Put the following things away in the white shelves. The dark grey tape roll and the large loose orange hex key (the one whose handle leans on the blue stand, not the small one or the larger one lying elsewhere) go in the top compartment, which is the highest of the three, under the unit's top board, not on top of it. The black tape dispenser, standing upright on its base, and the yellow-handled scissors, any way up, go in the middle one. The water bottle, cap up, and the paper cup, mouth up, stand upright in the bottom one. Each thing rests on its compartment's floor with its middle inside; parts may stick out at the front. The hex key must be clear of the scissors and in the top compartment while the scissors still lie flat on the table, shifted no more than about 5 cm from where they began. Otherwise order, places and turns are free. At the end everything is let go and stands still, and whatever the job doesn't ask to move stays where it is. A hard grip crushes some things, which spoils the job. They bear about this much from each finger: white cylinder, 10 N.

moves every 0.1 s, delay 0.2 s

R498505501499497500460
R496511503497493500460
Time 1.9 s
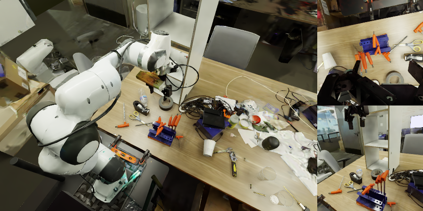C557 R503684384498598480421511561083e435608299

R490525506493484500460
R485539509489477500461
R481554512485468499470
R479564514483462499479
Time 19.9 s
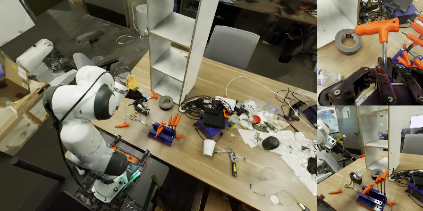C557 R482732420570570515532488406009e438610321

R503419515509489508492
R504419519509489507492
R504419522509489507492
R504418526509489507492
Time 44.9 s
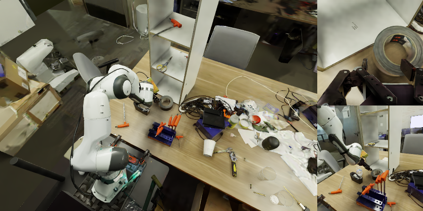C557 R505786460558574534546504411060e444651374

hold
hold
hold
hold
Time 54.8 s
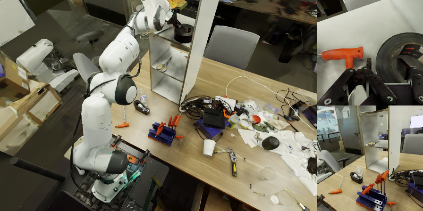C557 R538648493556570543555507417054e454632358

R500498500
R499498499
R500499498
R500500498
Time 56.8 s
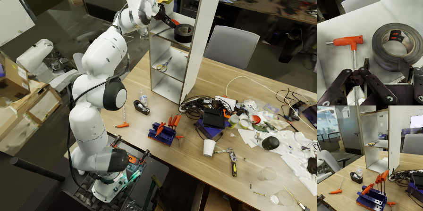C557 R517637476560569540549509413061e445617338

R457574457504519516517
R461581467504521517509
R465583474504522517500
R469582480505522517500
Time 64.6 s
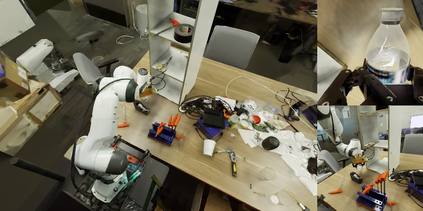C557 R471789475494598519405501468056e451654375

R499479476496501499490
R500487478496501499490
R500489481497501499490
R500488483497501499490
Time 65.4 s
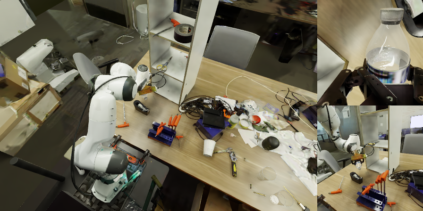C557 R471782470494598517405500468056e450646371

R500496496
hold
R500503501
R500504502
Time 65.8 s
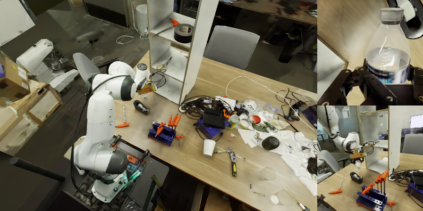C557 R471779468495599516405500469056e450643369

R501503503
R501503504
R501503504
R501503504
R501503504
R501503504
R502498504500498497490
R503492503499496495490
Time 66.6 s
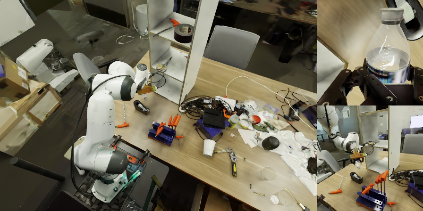C557 R471780467495599515405500468056e449643369

R505479501496491488490
R506468499494486483490
R510454494491481477490
R513444489489478473490
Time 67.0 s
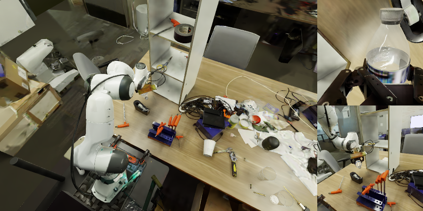C557 R473778468504599512409508460056e445642368

R521441483488477471490
R527444478487477470490
R534453473487476470490
R538462468487476470490
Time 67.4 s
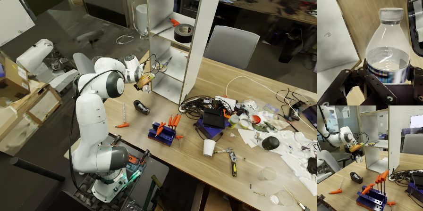C557 R481760467537593505431531435056e434637365

R542473465487476470490
R544480463486476471490
R544490465486476472490
R543497469487475473490
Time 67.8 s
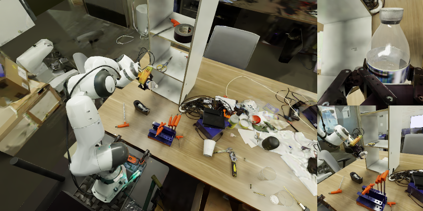C557 R495751460563577505459539418056e428634362

R543509474487474473490e478513507
R543520478487474472490e473528517
R540532485487474472490
R538540491487474471490
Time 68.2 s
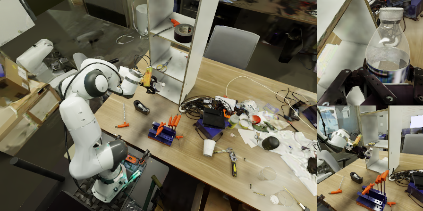C557 R512749452584552518499533406056e420639364

R533546500487475471490
R530550509487476471490
R527547525489479475490
R528543536492482479490
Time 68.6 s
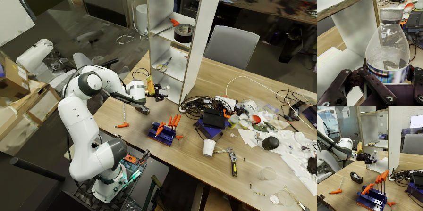C557 R522758449589532532527518405056e413653371

R531532547495488486490
R535525553497493492490
R540519556498497497490
R544515557e563528519
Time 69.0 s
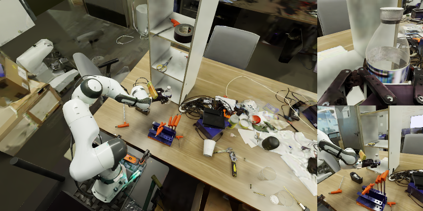C557 R530767462588516545545505411056e414674379

R543517553498501501490e566524516
R539521548497502503490
R531525538498502503490
R523529530498502503490
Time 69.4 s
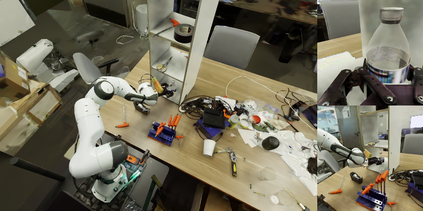C557 R540767476588514546546504411056e425682383

R514532519498501503490
R508533512497501503490
R505529505497502503490
R504524502498503503490
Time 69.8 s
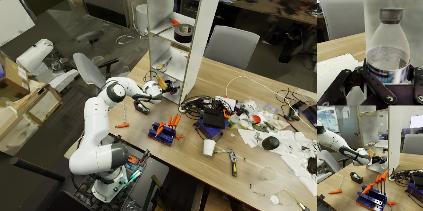C557 R546771484587515547546504412056e435687384

R504519499498503503490
R504515497498503502490
R505513495498503502527
R505512495498503502527
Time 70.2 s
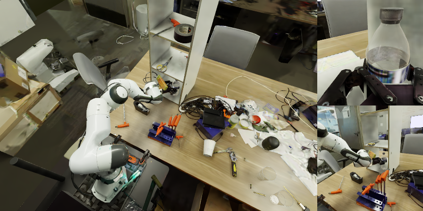C557 R545774486587515547547504412056e437691384

R505512494498503502527
R505511494498503502520
R505510495498503502512
R503507496499502502500
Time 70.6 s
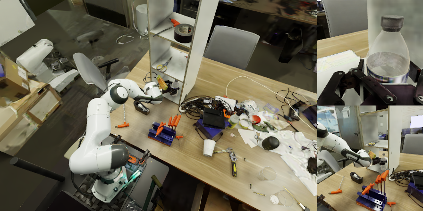C557 R546776485587516546546504411081e438691384

R501504498
hold
hold
hold
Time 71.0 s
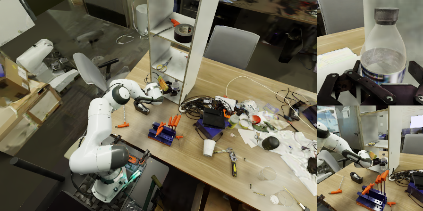C557 R547778484588518545545504411083e440691384

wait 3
R496498499
R493498498
R485496495
R477494492
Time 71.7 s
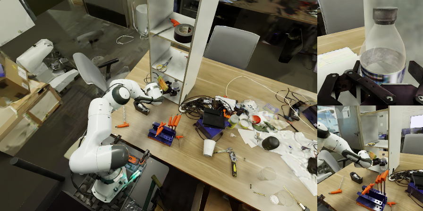C557 R547778485588518545545504411083e439691384

R468492486
R462489481
R456486472
R453484464
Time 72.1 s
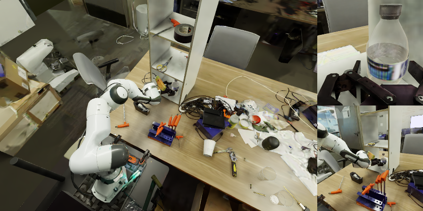C557 R540778485587518546546502411083e434689384

R450484453502504502500
R448483445502506503500
R446484442502511507500e458441482
R446485440502516511500e470435480
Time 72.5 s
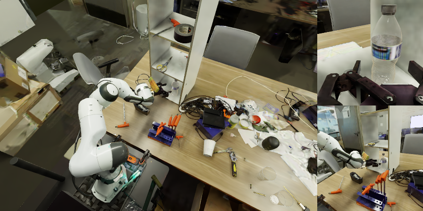C557 R525777478587518545546502411083e422682382

R444488445502522516500
R443489451500526520500
R442489459500529522500
R441490465500529523500
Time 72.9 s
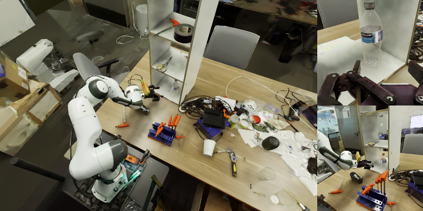C557 R506777464592530526524510403083e414669378

R442493471500529524500
R444496475500529524500
R445499480500529523500
R446501486501529522500
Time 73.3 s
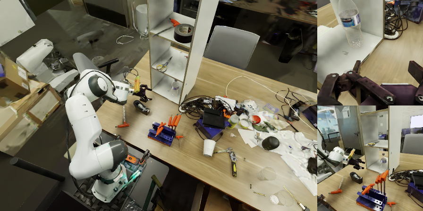C557 R488777457588548502495512401083e415659375

R448506489501529522500
R450511491502529521500
R458516493501527519500
R465519494501525516500
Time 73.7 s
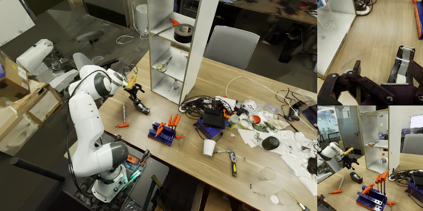C557 R469779452570568478463507407083e419656375

R479519497501520512500
R489519499501515508500
R499515500501510503500
R504510501501506500500
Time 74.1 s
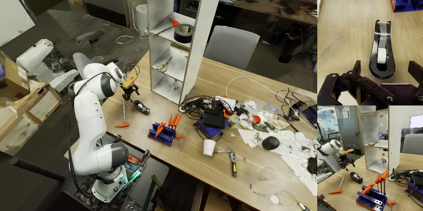C557 R458783450551578465444499417083e423658376

R505505501501504498500
R505503501501503497500
R506502501501503497500
R507502501501503497500
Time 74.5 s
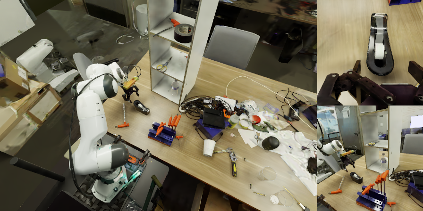C557 R457785450548580464442498418083e425659377

R507502501501503497500
R506501501501502497500
R505501501
R503500501
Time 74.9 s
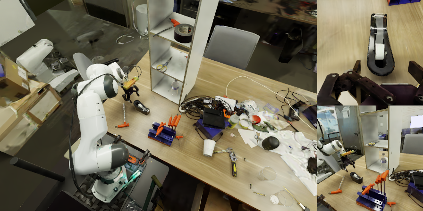C557 R458785450549579463440499420083e425660378

R501499501
R501498500
R500498500
R500498500
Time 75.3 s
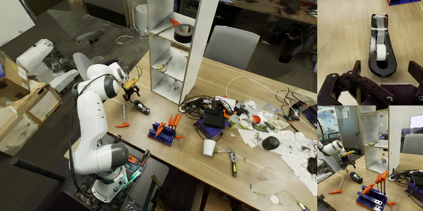C557 R458786450549579463440500420083e425661378

R500498500
R500498500
hold
hold
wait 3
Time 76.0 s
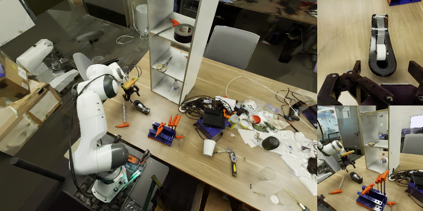C557 R458785450550578463440500420083e425661378

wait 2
R502503497
R504506496
R509514492
R513523488
R517532484
R520538484
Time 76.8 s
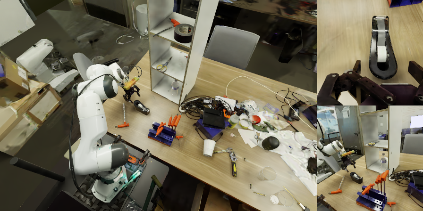C557 R461787448551577462440500420083e425662378

R520537485
R518534487502500503500
R514527491502500503500
R510521494502500503500
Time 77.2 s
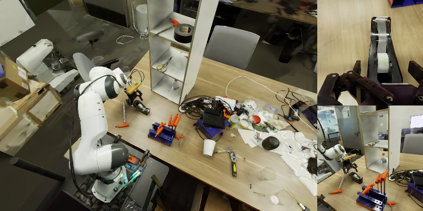C557 R466796444551577461440500420083e426664379

R506515497502500502500
R503512498503500502500
R502510500503500502500
R501508500503500502500
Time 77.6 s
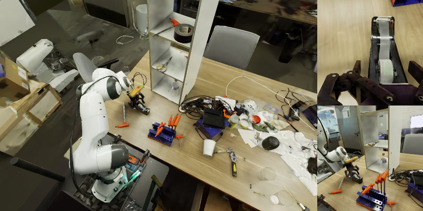C557 R469800442551577461439499420083e427666380

R501507501502499502460
R500506501502499502460
R500506501502499502460
R500506501502499502460
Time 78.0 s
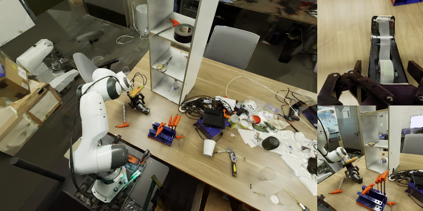C557 R469800442551577461439499420067e427666380

R500506501502500502460
R500506501502500502460
R500503501502500502460
R499501501502500502460
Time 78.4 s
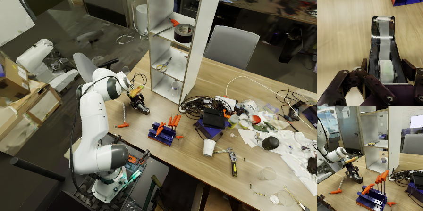C557 R469800442551577461439499420061e427666380

R498491503502500502490
R496481504502500502490
R491464507
R488447509
R485434508
R483427505
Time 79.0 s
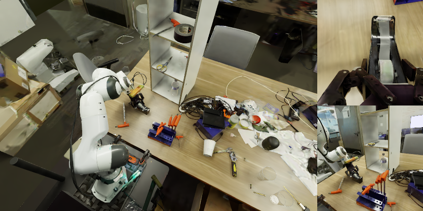C557 R468798445550578463440501420061e427664379

R484436499
R487447495496499501490
R491464491496499501490
R495476489495499501490
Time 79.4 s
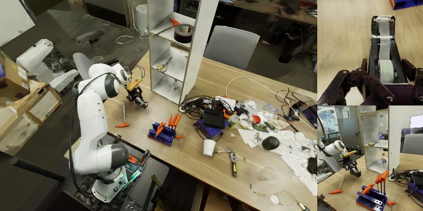C557 R464782449549580465439503421061e427657377

R497483488495499501490
R498485489495499500490
R497484491496499500490
R497483492496499500490
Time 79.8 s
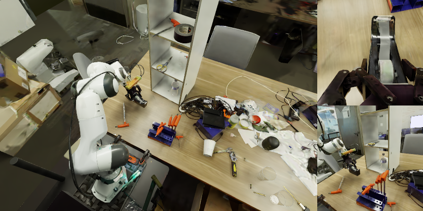C557 R464781448549579464439502421061e427654376

R497483494497499501490
R497486496
R498491497
R499497497
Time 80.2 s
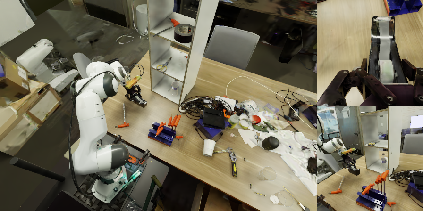C557 R463777447549579463440500420061e427653375

R500502498
R500505499
R500505501
R500503503
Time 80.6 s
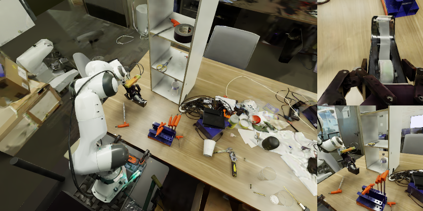C557 R463776446549578462440499420061e427651374

R500503504
R500503504
R500503504
R500503504
R500503504
R502497503501497500490
R505491502501495500490
R512476499501487499490
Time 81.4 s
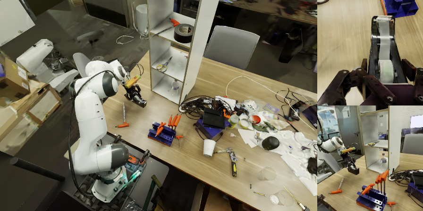C557 R463776446549579462440499420061e427651374

R520460495501480498490
R530443488501472498490
R535431480501468499490
R540426474501465500490
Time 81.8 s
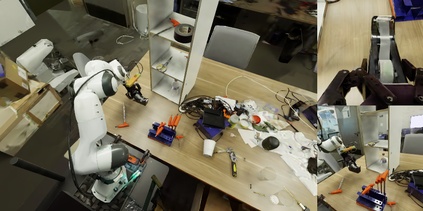C557 R469768449557578474457501410061e428643368

R541426470501464501490
R542429468501463501490
R541433468501463502490
R542436471501463502490
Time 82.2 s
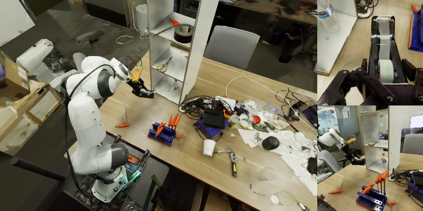C557 R482750447564576494487503401061e432629356

R542438474501463502490
R544439480501462502490
R545440486501462501490
R546444496502463501490
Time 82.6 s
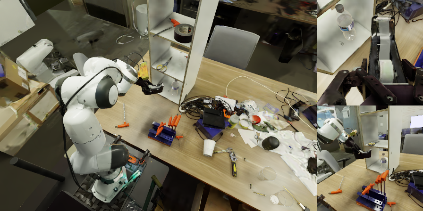C557 R496733443562577518524503403061e440616338

R547448506502464500490
R545459520502469499490
R543470532502474499490
R539482546502483499490
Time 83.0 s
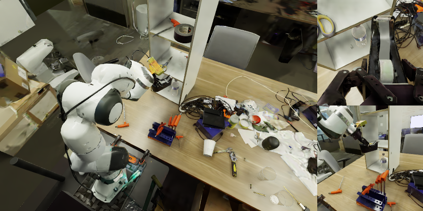C557 R512718443551577539556505418061e446612327

R538491559502489498490
R538499568501494498490
R538504572501496498490
R541505573502497498490
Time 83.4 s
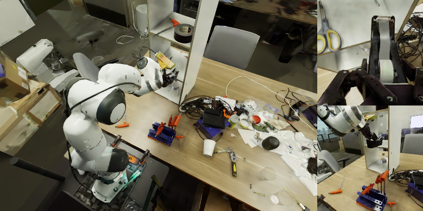C557 R522714453544577545567505426061e450615333

R544505571
R544505566
R541505561
R533507552
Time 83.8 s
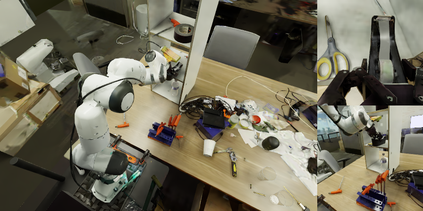C557 R534716472544576547569505428061e456625348

R527510543
R518512532
R513513523
R509509516
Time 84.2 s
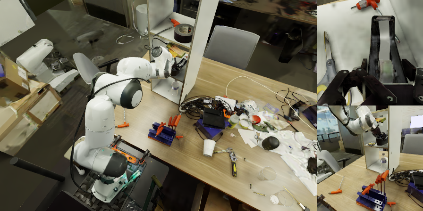C557 R540719481545576547569505428061e460632355

R507506512
R505504509
R504504507
R503504506500501501515
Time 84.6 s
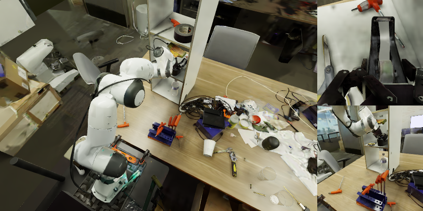C557 R541721484545575548569504428061e462635358

R503504506500501502515
R503504506500501502515e508506502
R503505505500501502510
R502508503
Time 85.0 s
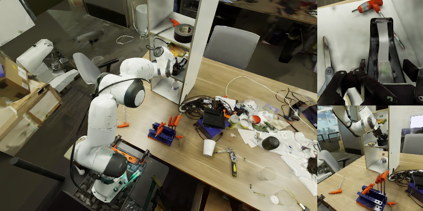C557 R542720485545575548569505428076e462635358

R502508501
R501507500
R499503500
hold
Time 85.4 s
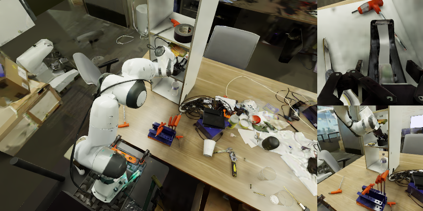C557 R542722485544576547568506427077e463636359

R499498499
R500497499
R500498498
R500499498
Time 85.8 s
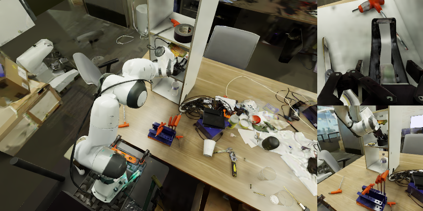C557 R542722486544576547569505428077e464637359

R499499498
R499499498
R498499498
R499499498
